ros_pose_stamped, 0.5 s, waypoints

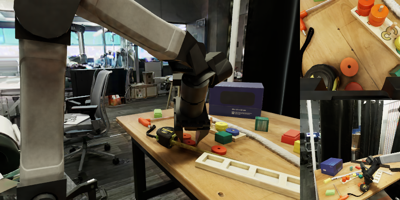R 371 31 14, 38 48 -79, 78 -63 -1, 32. Camera 14 -326 234, 54 82 -20, 83 -55 -2
pose: {position: {x: 0.3711, y: 0.0307, z: 0.0135}, orientation: {x: -0.855, y: -0.405, z: -0.291, w: 0.145}}
gripper: {position: 0.0323}

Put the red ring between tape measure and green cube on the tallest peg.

pose: {position: {x: 0.3701, y: 0.0314, z: 0.0565}, orientation: {x: -0.835, y: -0.415, z: -0.342, w: 0.115}}
gripper: {position: 0.0180}
